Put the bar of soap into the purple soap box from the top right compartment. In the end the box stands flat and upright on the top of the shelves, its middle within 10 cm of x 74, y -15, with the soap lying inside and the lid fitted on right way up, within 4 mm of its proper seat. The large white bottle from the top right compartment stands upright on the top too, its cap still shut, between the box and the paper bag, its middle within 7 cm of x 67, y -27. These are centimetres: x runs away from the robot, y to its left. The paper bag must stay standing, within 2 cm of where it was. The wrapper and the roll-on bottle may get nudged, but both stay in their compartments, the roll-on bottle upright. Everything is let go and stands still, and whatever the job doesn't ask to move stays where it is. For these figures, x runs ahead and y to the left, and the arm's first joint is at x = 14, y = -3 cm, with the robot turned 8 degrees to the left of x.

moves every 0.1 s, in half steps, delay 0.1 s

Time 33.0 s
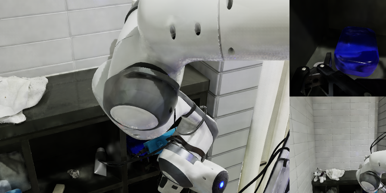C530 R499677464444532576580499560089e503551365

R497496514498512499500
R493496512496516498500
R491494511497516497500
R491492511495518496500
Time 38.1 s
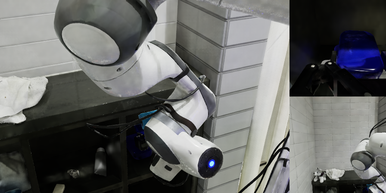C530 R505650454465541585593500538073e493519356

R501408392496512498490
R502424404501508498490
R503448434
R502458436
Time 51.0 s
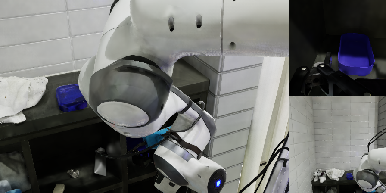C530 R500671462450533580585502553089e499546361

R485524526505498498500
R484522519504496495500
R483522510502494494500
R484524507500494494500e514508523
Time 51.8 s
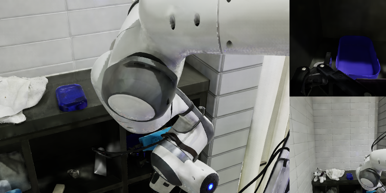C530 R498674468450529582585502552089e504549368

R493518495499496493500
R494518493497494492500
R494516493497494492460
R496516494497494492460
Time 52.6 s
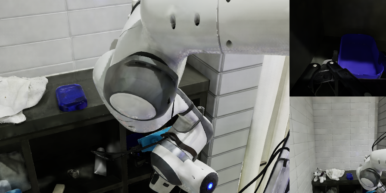C530 R497676468449530581584500554068e504549369

R501508498497500497460
R501508498
R501508498
R501508498
R503508499
R501508498
R503508499
R503508499
R503508499
R503508499
R503508499
R503508497
R503508497
R504484495
R505458493497504497490
R521424470493512497490
R537390446491520496490
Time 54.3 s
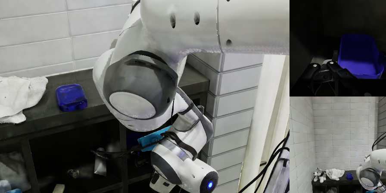C530 R497675468449530581584500553068e504547369

R544360425486526497490
R533380434487524499490
R535370426487526499490
R534364417488528502490e461346426
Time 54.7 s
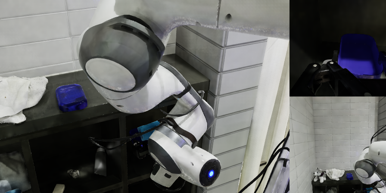C530 R501663462457536583588498547068e498533364

R534354406488530502490e470334414
R527380423492524503490
R518384408496520505490
R516388396500520506490
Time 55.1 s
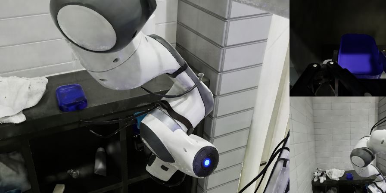C530 R503649452466541584592498538068e493516356

R519400389502518505490
R517410384505514504490
R517418388506510502490
R519432421506508502490
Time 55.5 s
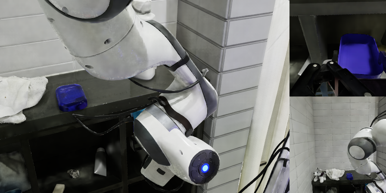C530 R503640437471542586595499532068e492504346

R520430428507504503490
R524428430511504505490
R526422420513502505490
R522430436513500505490
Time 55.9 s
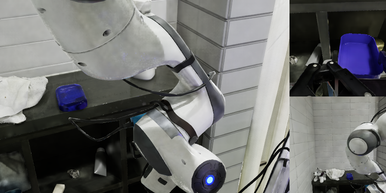C530 R505636426472542587595499531068e493498338

R518404430513498505490
R515376426515496506490
R505342435517496507490
R504364452514498508490
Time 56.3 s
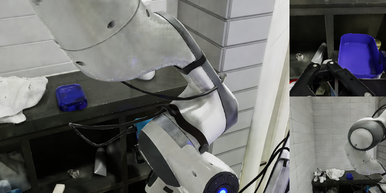C530 R506628416470539587595499533068e495491331

R500348463512498507490
R491338490512498507490
R483324510512500507490
R488358508510500508490
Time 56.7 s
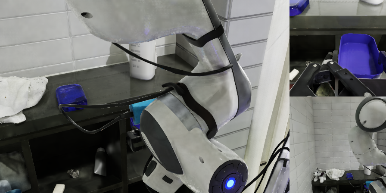C530 R502612412467534588594498535068e503476327

R485392522504500506490
R480424533
R471440549
R465458564
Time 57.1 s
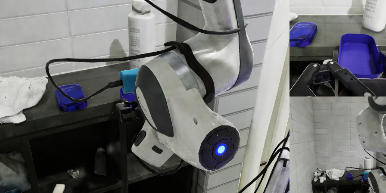C530 R497598417465531589593499537068e513463330

R458472571
R454482576
R469488554
R470496557500502500490
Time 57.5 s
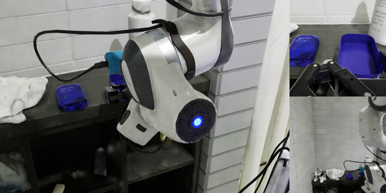C530 R489594427465531589593499537068e515461335

R467504560
R458510571
R470510557
R467514560
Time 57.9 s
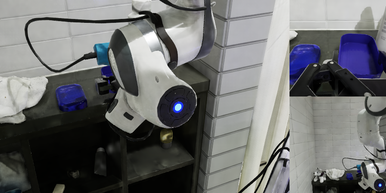C530 R483594436465531589593499537068e513463339

R468516556
R467516556
R468516552499500502490
R476514538
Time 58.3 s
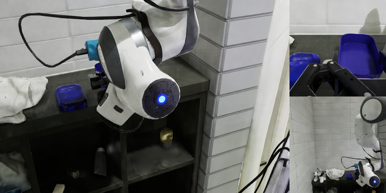C530 R478595445466530589593498537068e509468342

R483520526
R490524515
R492526510
R493526506496500505490
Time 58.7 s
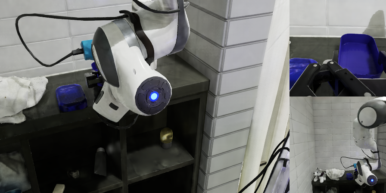C530 R475598450465530589593497537068e506472344

R493524506496502505490
R493522506495502507490
R493520506497502507490
R494518504497502507490
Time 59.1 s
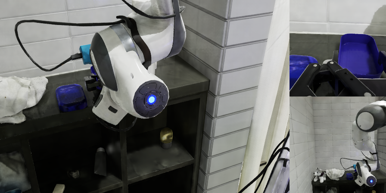C530 R474601452465531589593496538068e504475345

R497514501497502507490
R499510497497502507490
R500504496496502509490
R500502494496502509490
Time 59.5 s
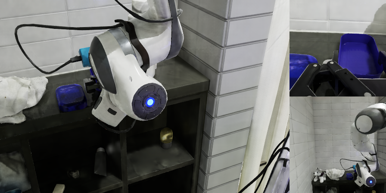C530 R474602453465531589592495538068e503477346

R500502494496502509490
R502502494498502506490
R502502494
R502500496
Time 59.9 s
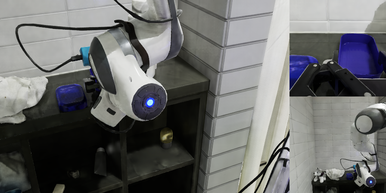C530 R473603452465531589593499537068e503477346

R502500496
R502500496
R502500496
R502500496
R502500496
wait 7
R503500497500500500515
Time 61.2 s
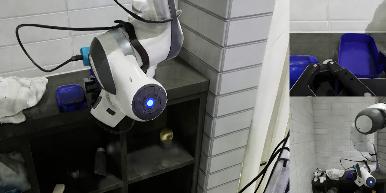C530 R473603452465531588593499537068e503477346

R503500497500500500515
R503500497500500500515
R501498498500500500508
R498494506
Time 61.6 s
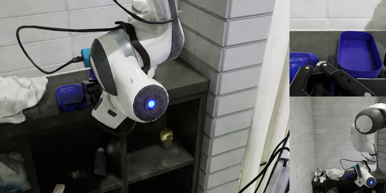C530 R474604451465531588593499537083e503477345

R497492507
R496492509
R496492509
R497492507
R497494507
R498496504
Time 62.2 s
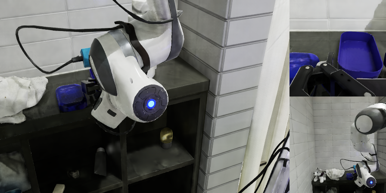C530 R474603451465531588593499537083e503477345

R510492476
R520486446
R520486446
R524480425
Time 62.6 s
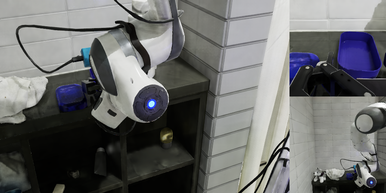C530 R474603450465531588593499537083e504476344

R528474414
R528476427
R525478417500496500500
R522480410
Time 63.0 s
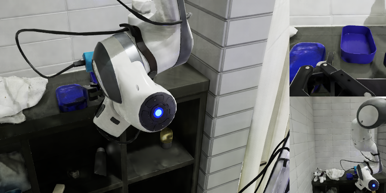C530 R477601440465532588593500537083e506472339

R518482404500494500500
R504504405503492499500
R492526413503490499500
R487546421503490497500
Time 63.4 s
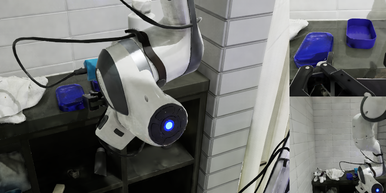C530 R478601427462532587592502540083e508469334

R491540447503492497500
R487554462503494497500
R481568473503494499500
R470584473503494499500
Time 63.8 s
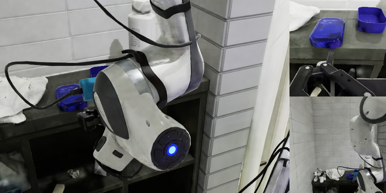C530 R476607418459533585590501543083e505472331

R475572481
R473582487503494499494
R471588492503494499494
R466596493503492499500
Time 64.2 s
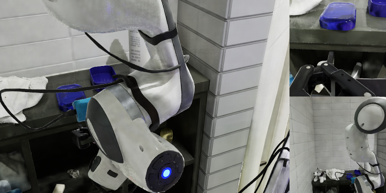C530 R471616415456533584589501546079e500480329

R476580497
R475586498503492499500
R474592500503490499500
R468602500500486500500
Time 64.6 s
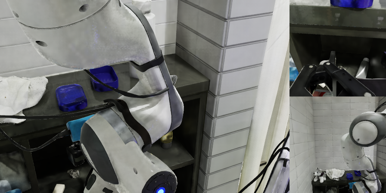C530 R466626413453533582587500550076e495490328

R476586501500488500500
R476590501500482500500
R472596499500478500500
R468606498498472499500
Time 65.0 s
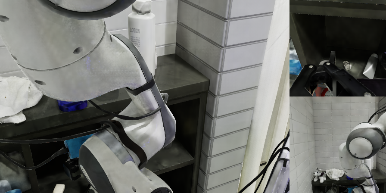C530 R462637413448533579584500555076e492501329

R477590497498478499500
R479594498498476499495
R476598497500472500495
R474600496500470500500
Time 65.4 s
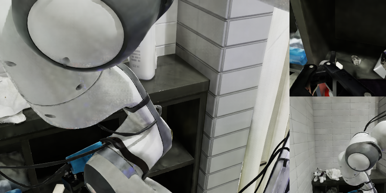C530 R458647413440533572577500564073e490512330

R481590499498474499500
R486584498498476499500
R487572499498478499500
R489564500498480499500
